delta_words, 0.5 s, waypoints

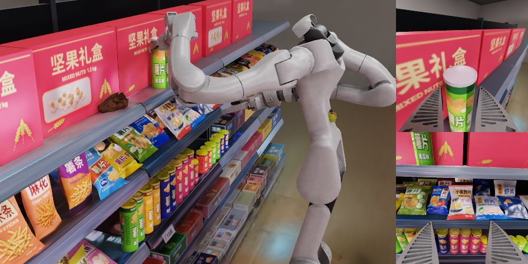R 135 621 2022, -87 34 36, 37 -3 93, 119. L -151 346 1950, -34 38 86, 93 0 36, 81. Camera 785, 0 34 94, 100 0 0

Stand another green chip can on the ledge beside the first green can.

L right 43 down 27 near 56 tipaway 1 tipleft 1 open 2
